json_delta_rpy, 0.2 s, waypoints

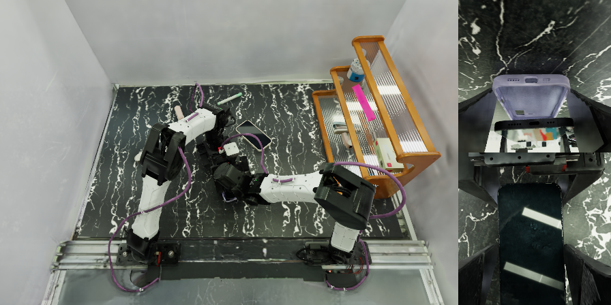R 253 42 64, 74 29 -61, 35 -94 -2, 72. L 313 70 19, -17 -7 -98, 38 -93 0, 76. Camera -183 15 958, 51 3 -86, 0 -100 -3

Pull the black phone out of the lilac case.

{"right": {"position": {"x": -12.9, "y": -12.6, "z": 37.1}, "rotation": {"roll": 5.6, "pitch": -3.8, "yaw": 0.9}, "grip": 0.63}, "left": {"position": {"x": 6.4, "y": 4.3, "z": 11.5}, "rotation": {"roll": -0.1, "pitch": -3.0, "yaw": 0.0}, "grip": 1.00}}
